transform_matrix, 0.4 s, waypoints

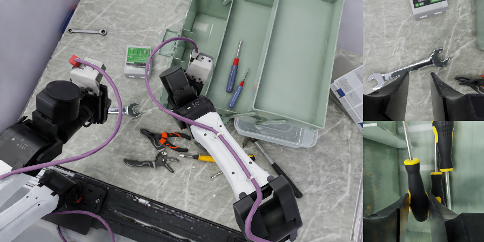R 404 83 53, 66 15 -74, 4 -99 -17, 26. L 272 270 162, 76 2 -65, 2 -100 0, 30. Camera 160 16 763, 20 6 -98, 33 -95 1
right matrix: 0.754 0.037 0.655 0.404 -0.081 -0.986 0.149 0.083 0.651 -0.165 -0.740 0.053; gripper: 0.026
left matrix: 0.655 0.023 0.756 0.272 0.013 -1.000 0.019 0.270 0.756 -0.002 -0.655 0.162; gripper: 0.030

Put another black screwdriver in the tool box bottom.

right matrix: 0.749 0.042 0.662 0.404 -0.076 -0.986 0.148 0.087 0.659 -0.161 -0.735 0.048; gripper: 0.000
left matrix: 0.654 0.023 0.756 0.272 0.013 -1.000 0.019 0.270 0.757 -0.002 -0.654 0.162
